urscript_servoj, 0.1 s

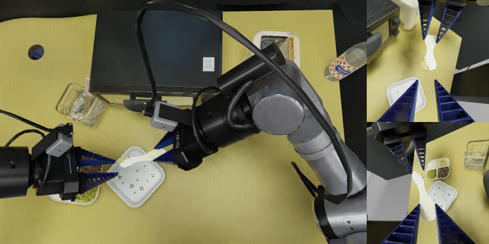R joints -62 -26 26 -87 -95 89 -113, 336 86 286, -27 77 -57, 91 1 -41, 28. L joints -11 67 7 -113 116 79 120, 305 182 285, 8 -81 -59, -83 -38 41, 30. Camera 302 3 844, 18 5 -98, 1 -100 -5
servoj([-1.0767, -0.4589, 0.4543, -1.5109, -1.6530, 1.5486, -1.9701]) # right
rq_move(186) # right
servoj([-0.1864, 1.1657, 0.1251, -1.9744, 2.0186, 1.3815, 2.0891]) # left
rq_move(181) # left

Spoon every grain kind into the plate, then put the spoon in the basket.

servoj([-1.0729, -0.4487, 0.4579, -1.5114, -1.6633, 1.5523, -1.9700]) # right
rq_move(255) # right
servoj([-0.2245, 1.1785, 0.1184, -1.9720, 2.0364, 1.3979, 2.0734]) # left
rq_move(179) # left
